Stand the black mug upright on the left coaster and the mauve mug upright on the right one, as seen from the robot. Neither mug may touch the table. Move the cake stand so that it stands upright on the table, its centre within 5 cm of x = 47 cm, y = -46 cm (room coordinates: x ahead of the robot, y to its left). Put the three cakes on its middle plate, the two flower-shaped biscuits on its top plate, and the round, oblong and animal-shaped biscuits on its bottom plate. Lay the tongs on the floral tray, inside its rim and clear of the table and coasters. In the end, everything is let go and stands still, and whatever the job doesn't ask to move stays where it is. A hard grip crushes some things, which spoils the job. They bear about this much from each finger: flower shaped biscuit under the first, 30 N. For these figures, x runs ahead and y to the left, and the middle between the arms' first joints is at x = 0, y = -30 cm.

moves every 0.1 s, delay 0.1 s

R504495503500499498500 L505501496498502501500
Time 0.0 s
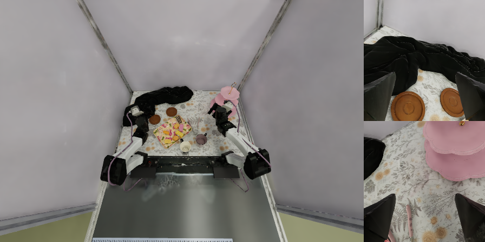C560 R562690384519535592590531469087 L425680385476496597591464521087

R508491506500498497500 L510502492497504503500
R518477514501496492494 L522503480493510507500
R525463521501494488494 L534504470490515510500
R534449532503491484490 L548509459484521515492
R539442538504488482494 L554516453479524518492
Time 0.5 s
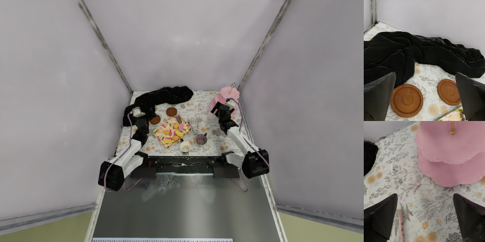C560 R571684389522534591592524469080 L434679377488500599595470512085

R544454543503487481494 L556521451476525522490
R545466545501486481500 L554518449476524523500
R537479547501486484500 L551515448477523524493
R530484549503486486500 L548518447476523525500
R516483545505488489500 L545517447477522524493
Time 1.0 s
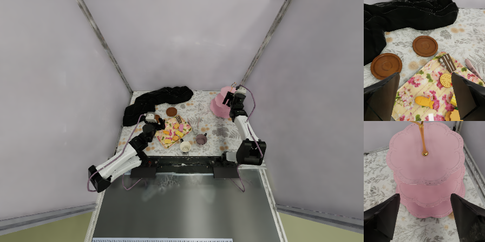C560 R591677402522534591596507474074 L457683359521523595598489481073

R507481541507489492500 L544517448478521523500
R500477531508492494500 L544516447479521522493
R499474524509494496500 L545513447479521520500
R498474516509496497500 L546510446479521519493
R499473513508497497500 L549509445479522517500
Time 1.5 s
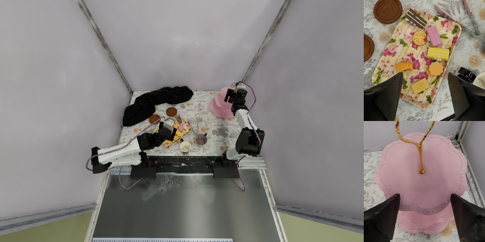C560 R595680412516534592598501482074 L478690340537555575586509451064

R499475511508498497500 L550509443478523517493
R499476510507498498500 L551507442478524516500
R499477510507498498500 L548508444477525517494
R500478509507498498500 L544511445476526517500
R499478509507498498500 L532516455478524516500
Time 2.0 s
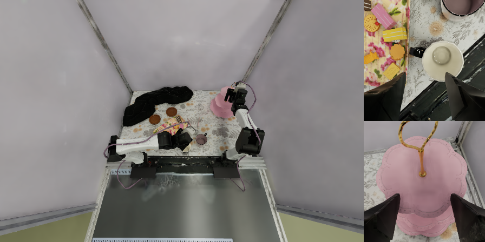C560 R595679413516533593598501483074 L499695321539580546566511425055

R499478509507498498500 L522520462480524515500
R499479509506498498500 L509521473485520511500
R499479509506498498500 L504519482488516508500
R500479509506498498500 L502511489493511503500
R500479509506498499500 L501508493496507501500
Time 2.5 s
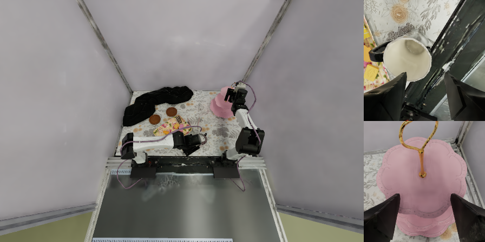C560 R595679413516533593599500483074 L506704311532593519546502411054

R500479509506498499500 L501505496498504501500
R499479509506498499500 L501503498499503500500
R499478508506499499500 L503501499
R499479508506499498500 L503501499
R499478508506499498500 L503501499
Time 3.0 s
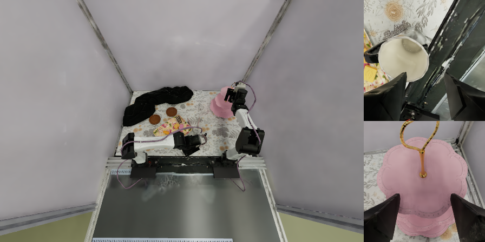C560 R594679413516533593599500483074 L505705310531593517544502410054

R500479508506499499500 L503501499
R501478508506499499500 L503501499
R501479508506499498500 L502501499
R500479508506499499500 L502501500
R500479508506499499500
R500479508506499499500
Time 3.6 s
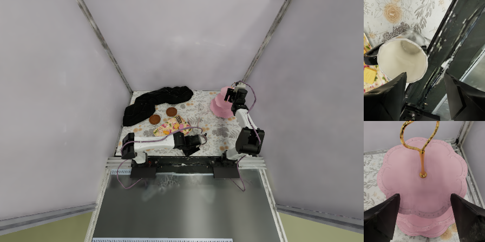C560 R594679413516533593599500483074 L506705310532593516542501409054

R500479508506499499500
R500479508506499499500
R500481507506499499500
R499487505504499499500
R499495503
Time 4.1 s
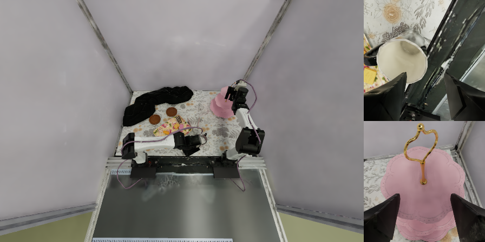C560 R595675415516529594599501483074 L506705310532593516542501409054

R499498502
R500498501
R500498501
hold
R499498501
R499499501
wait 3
R500500504501499499495 L501501500
R500500506501499499495 L501504500
R501503513501499500488 L503509500500500500490
R501505519500500500492 L503515500499500500490
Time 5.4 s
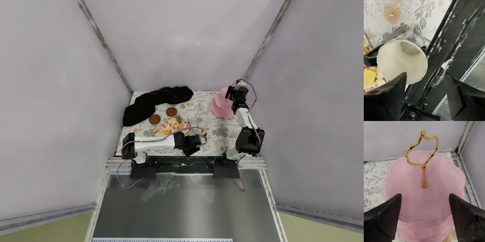C560 R595674416515528595599500484068 L507705310532593516542501409053

R502505523501500500486 L502521500499500501489
R501505524500500500491 L502523500500500501495
R503503521501500500487 L502523500
R503500519501500500493 L503522500
R502499514501500500493 L502518499
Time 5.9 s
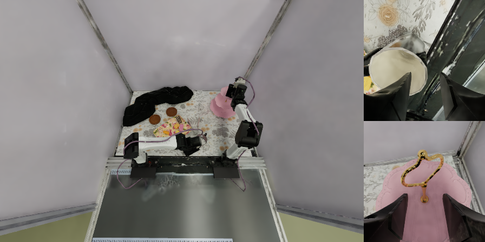C560 R596677425515528595599500484049 L507713310531594516542501409041

R501499510 L503514499
R500499505 L503508499
R500499502 L502504499
R500499501501500500460 L501502499500499499460
R500499501501500500460 L499502498500500500460
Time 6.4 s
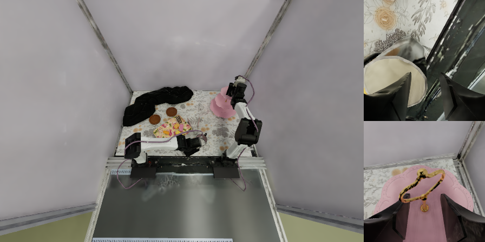C560 R596677428515528595599500484039 L508716310532593516542501409034

R500499501500500500468 L498503498500500500473
R500500501500500500494 L498502498500500501495
R500500500500500500495 L498502498500499501495
R500500500500500500495 L498502498500499501495
R500489502503500499495 L499495499500499500495
R500477504507500499495 L501487499501500499495
R500462506510500498495 L499473503501500498495
R500447507513501498495 L498459506502500497495
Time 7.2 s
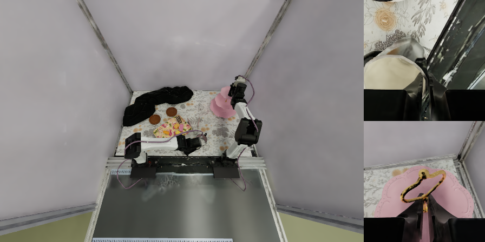C560 R596677428515528595599500485007 L508716310532593516542501409006

R493442506513501498495 L489447517502501497495
R486439503513501498495 L481440527503502496495
R473443499514500498495 L463444540503504496495
R461449495513500498495 L449451547504506497495
R452451490513501499495 L440460552504509498495
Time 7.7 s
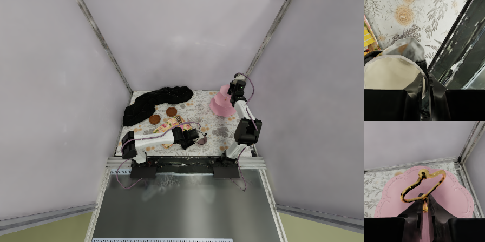C560 R591674429514528595599499486007 L500703322533593515543499410006

R450451485513502499495 L436469553504511500495
R452451482514503500495 L435478552503513501495
R455455481514504501495 L435484550502514502495
R458462481512506502495 L437487548502515501495
R459466481511506502495 L441487547502517499495
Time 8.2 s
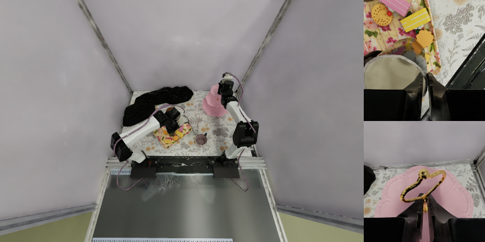C560 R569669426510526596599496490007 L475698346532594515542500409006

R459468481511506503495 L444487549503518498495
R460467480511506503495 L448489552504518498495
R461466480512507504495 L450493555504518498495
R461466480512507504495 L451495554504518498495
R462466481512507505495 L454498552504517497495
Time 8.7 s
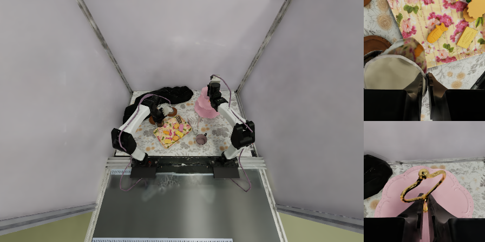C560 R549669421510526596599494491007 L449699368532594511534499406006

R464467483511507505495 L456499550505517497495
R473472487511508505495 L467504539504516497495
R481476491510508505495 L476508531504515497495
R492482496510508505495 L489510518504512496495
R499486499510507506495 L498509511504510496495
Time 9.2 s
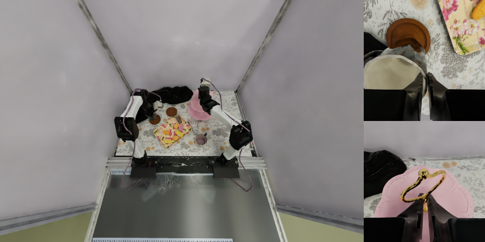C560 R536670416510525596599493491007 L432706383532594508525499403006

R503486500511507506495 L506502507505508496495
R503488500511506506495 L508501505504506496495
R502495498508505506495 L509499502503504496495
R501501497505504506495 L508497501502503496495
R501508495501504506495 L508495500502502496495
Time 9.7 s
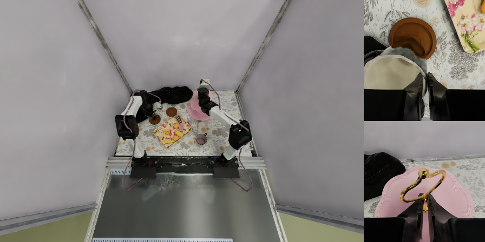C560 R537671417513522597599494488007 L431709385533594507519501402006

R503514494499503506495 L509494500502502496495
R504520493496503506495 L509494500502502496495
R505526492494503505495 L509494500502502496495
R506525492494503505539 L508494500502502496495
R505524492494502504539 L508494500502502496495
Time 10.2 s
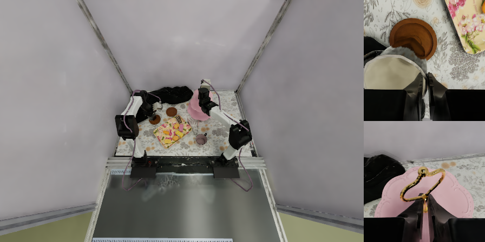C560 R538672417515522597599498486011 L431710386534594508519501402006

R504523491494501503533 L508494499501502496495
R505520492494501501500 L509494499501502496495
R503517484494501500513 L509494499501502496495
R502515476494501500513 L509494499501502496495
R502513470495502499522 L508494499501502496495
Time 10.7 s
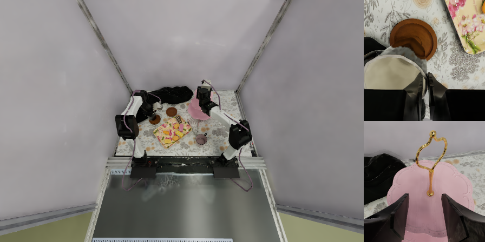C560 R537674416513523596599500486057 L431710386534594508518501402006

R502507465496502500514 L508493499502502496495
R499504465496502500510 L507494499501501497495
R501506466495502500500 L506494499
R505509459493502499500 L506494499
R508513450491502498500 L505494499
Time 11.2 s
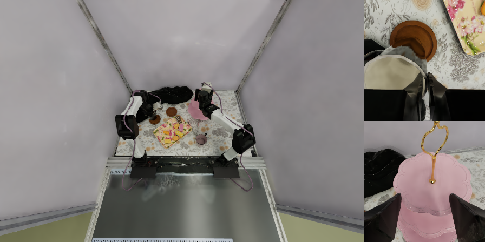C560 R535671409512524597599501488070 L432710386535593508518501402006

R520514441488501498505 L505494499
R531513438486500499505 L505494499
R551518442483499499507 L505494499
R563525447480498498500 L504494499
R570538453476497498506 L503494499
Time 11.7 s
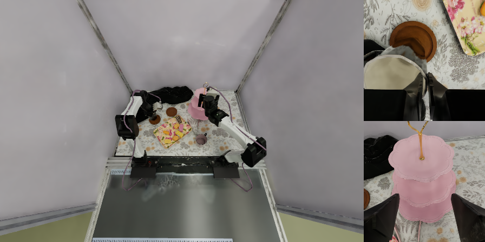C560 R546666389509531595599503490078 L432710386536593508518501402006

R567548454474494497500 L503494499
R557561455472490497505 L502495499
R551569455471488498500 L501495499
R543570457473487499500 L501495499
R536566460475487500500 L501495499
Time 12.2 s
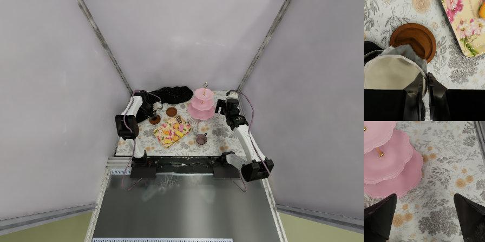C560 R573675378510548587599501488084 L433710386537593507518501402006

R525556465480487501500 L501495499
R516546471485488501500 L501495499
R505536477489490501500 L500495499
R499529481492492501500 L500495500
R495522485493494501500 L501495500
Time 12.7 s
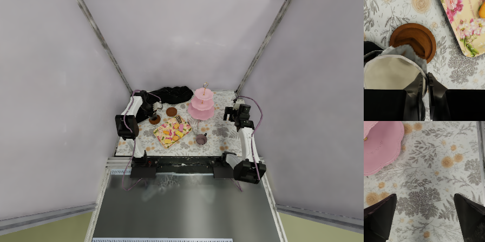C560 R586688370504561579600499495084 L433710386537593507518501402006

R496520487494496502500 L501495500
R496519488494497502500 L500495500
R497519488494498502500 L500495500
R496519488494499501500 L501495500
R496519488494499501500 L501495500
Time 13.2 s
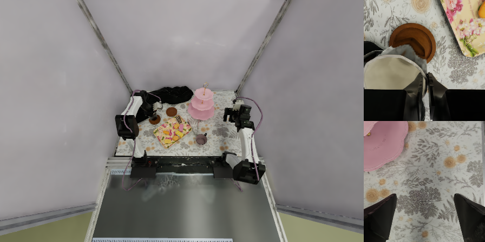C560 R585689370501561579600499500084 L433710386537593507518501402006

R497519488494500501500 L500495500
R498519488494500501500 L500495500
R498519489493500501500 L501495500
R498519489493500501500 L501495500
R498518489494500501500 L500495500
R498518489494500502500 L500495500
R499518489494500502500 L501495500
R498518489494500502500 L501495500
R497518489494500501500 L501495500
R497518489493500501500 L500495500
